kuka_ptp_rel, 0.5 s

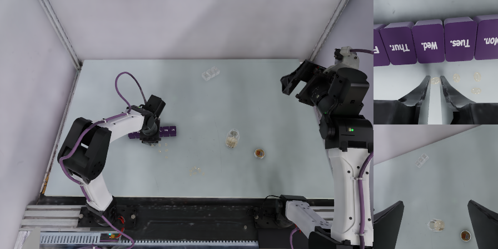R joints -3 57 78 -40 -6 21, 303 -293 382, 95 5 -32, -8 -92 -37, 85. L joints -26 101 59 -34 -8 -24, 295 169 20, 29 1 -96, -1 -100 -2, 12. Camera -177 14 963, 51 2 -86, 1 -100 -1

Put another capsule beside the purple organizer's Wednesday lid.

L: PTP_REL {A1 -0.13, A2 0.10, A3 0.13, A4 0.05, A5 -0.22, A6 0.04}
L: GRIP(25.0)
